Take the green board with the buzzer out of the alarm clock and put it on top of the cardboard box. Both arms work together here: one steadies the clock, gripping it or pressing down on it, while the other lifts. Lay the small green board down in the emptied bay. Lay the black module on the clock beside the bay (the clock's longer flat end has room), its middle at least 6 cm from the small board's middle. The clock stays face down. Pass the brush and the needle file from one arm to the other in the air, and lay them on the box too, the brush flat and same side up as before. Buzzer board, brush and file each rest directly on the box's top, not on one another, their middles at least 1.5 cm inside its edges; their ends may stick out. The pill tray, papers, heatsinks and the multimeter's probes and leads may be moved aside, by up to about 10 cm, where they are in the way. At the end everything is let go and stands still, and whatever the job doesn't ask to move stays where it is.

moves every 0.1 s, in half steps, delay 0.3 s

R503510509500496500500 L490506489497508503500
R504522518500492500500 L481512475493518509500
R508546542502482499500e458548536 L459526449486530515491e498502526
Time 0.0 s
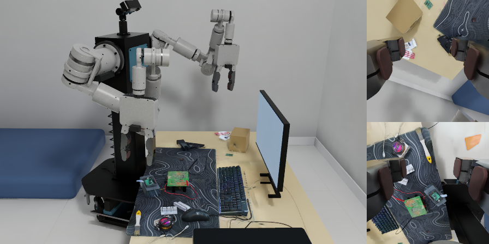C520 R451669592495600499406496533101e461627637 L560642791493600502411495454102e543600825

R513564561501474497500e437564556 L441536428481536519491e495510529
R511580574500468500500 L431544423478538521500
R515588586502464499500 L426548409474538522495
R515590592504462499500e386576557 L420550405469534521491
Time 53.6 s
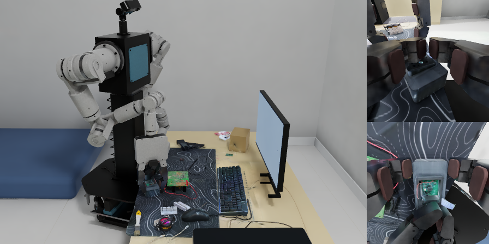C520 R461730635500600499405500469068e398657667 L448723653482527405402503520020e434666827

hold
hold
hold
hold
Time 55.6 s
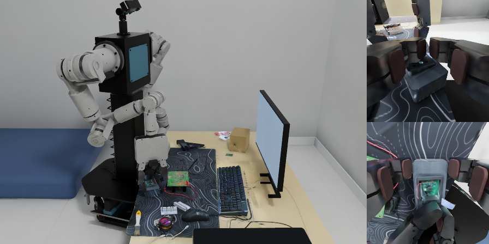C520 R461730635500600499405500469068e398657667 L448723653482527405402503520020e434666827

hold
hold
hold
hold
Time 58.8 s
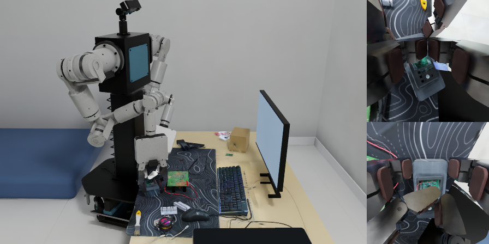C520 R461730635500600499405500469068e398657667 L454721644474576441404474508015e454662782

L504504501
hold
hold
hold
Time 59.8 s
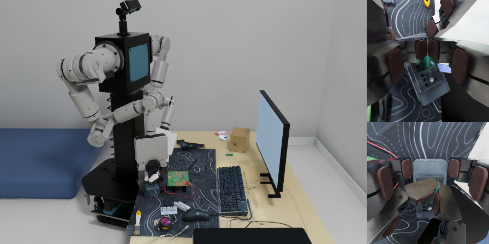C520 R461730635500600499405500469068e398657667 L455724642474577442404474508015e460661781

L501504502
hold
hold
hold
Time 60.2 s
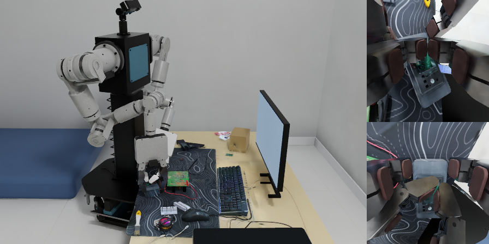C520 R461730635500600499405500469068e398657667 L455725642474577442404474508015e462661782

hold
L499502503
hold
L499500503
L499498504498502501500
L498498505496504499500
L499498504496504499500
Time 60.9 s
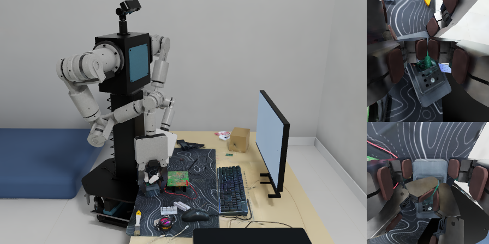C520 R461730635500600499405500469068e398657667 L455725642474577442404474508015e462661782

L499498504494504500500
L499498504493504498500
L498498507493504498500
L498498505494504500500
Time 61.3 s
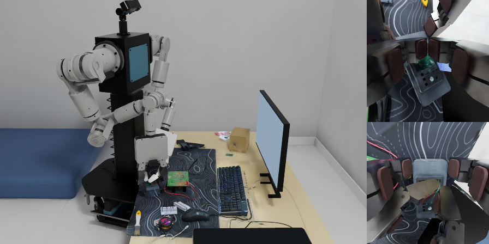C520 R461730635500600499405500469068e398657667 L454725643473575440404474511015e463662785

L500498506494504500500
L499498504
hold
hold
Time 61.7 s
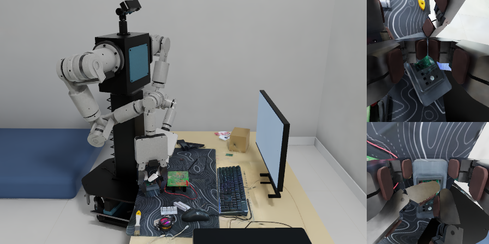C520 R461730635500600499405500469068e398657667 L454724643471572437404476515015e463664788

hold
L501502497504498501500
L502502493511494500500
L502498489513492502500
L502496487511492502500
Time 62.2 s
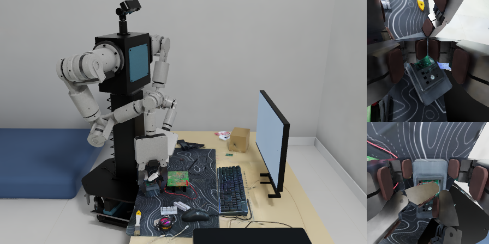C520 R461730635500600499405500469068e398657667 L454724644471572437404475516015e463664789

L501500491506494500500
L501502496
L499504498
L500506500
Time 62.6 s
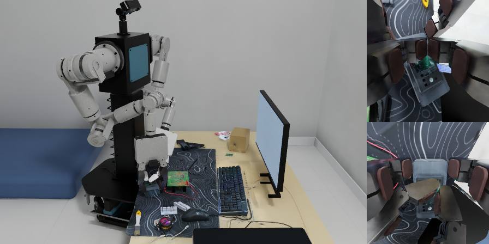C520 R461730635500600499405500469068e398657667 L455724642474577441404473509015e462661783

L500506500
L498506501
L498504501
Le511498500
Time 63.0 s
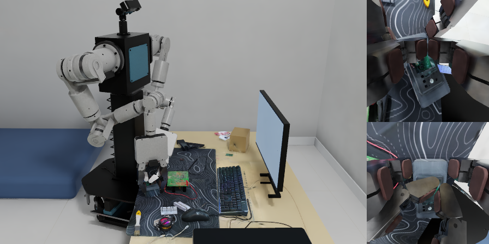C520 R461730635500600499405500469068e398657667 L455725642474577442404474508015e462661782

Le511498500
hold
hold
hold
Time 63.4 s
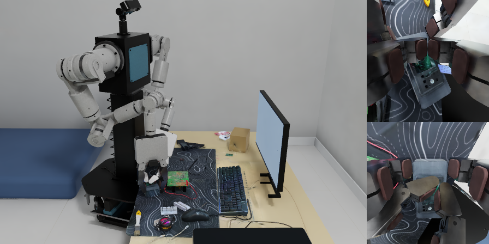C520 R461730635500600499405500469068e398657667 L455725642474577442404474508015e463661782

L501500502
L499500504
L499500504
L497500503
L498500505
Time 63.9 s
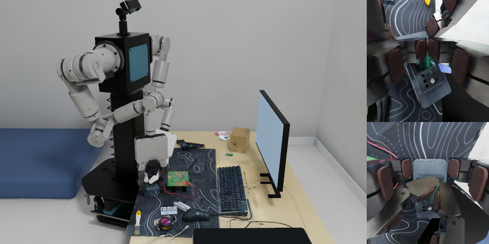C520 R461730635500600499405500469068e398657667 L455726642474577442404474508015e463661783

L499500504
hold
hold
hold
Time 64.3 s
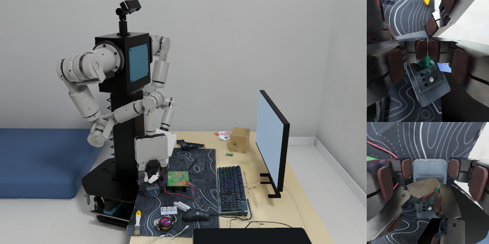C520 R461730635500600499405500469068e398657667 L454725643474577442404474508015e463662783

hold
L501496497
L501494496
L501490496
L499484496501500497500
L493486498501496491512
L487490498501494485512
L479496501502496487510
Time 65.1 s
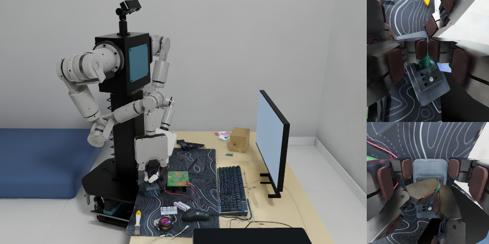C520 R461730635500600499405500469068e398657667 L454724643474577442404474508015e462661783

L480498498500496489505
L487502498
L492506501
L498506501
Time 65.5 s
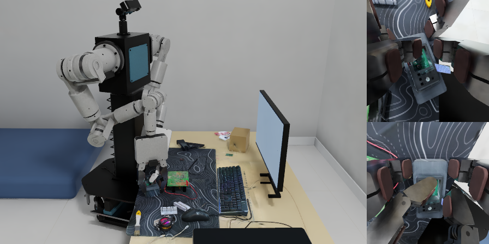C520 R461730635500600499405500469068e398657667 L453723642484580442402483504032e453661782

L499506498
L499506498
L500506500
L500504500
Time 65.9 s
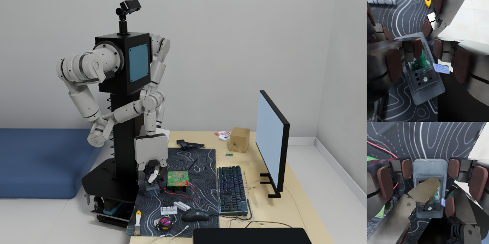C520 R461730635500600499405500469068e398657667 L452724643485580441401484503033e449662782

L499504498
hold
hold
hold
